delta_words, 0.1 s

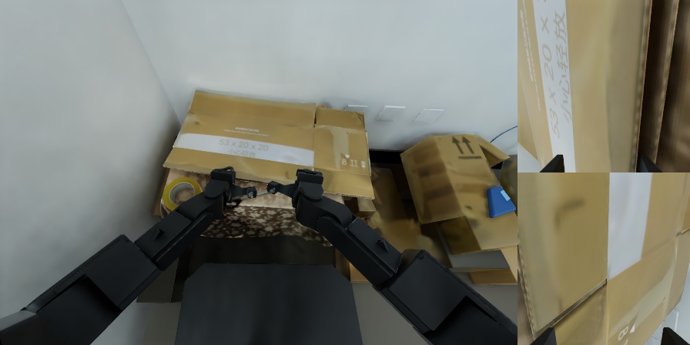R 135 562 293, 13 63 77, 11 -78 62, 54. L -102 609 338, 14 55 83, -9 84 -54, 39. Base. Camera 653, -1 87 49, 100 1 0

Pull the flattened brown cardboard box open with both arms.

R right 0 tipaway 0 close 1 L down 4 away 2 tipaway 0 B500500500
